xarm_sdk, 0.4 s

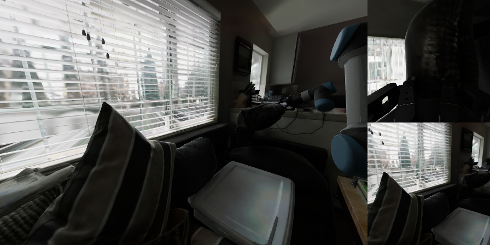R 433 -644 713, 87 -22 -45, -45 1 -89, 30. Camera 305 622 826, 66 -72 -21, -74 -67 -3
arm.set_servo_cartesian([433.2, -643.7, 712.9, -116.6, -5.1, -101.8])
arm.set_gripper_position(300)

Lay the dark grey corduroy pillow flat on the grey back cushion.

arm.set_servo_cartesian([405.9, -643.1, 689.9, -116.5, -5.8, -101.9])
arm.set_gripper_position(0)
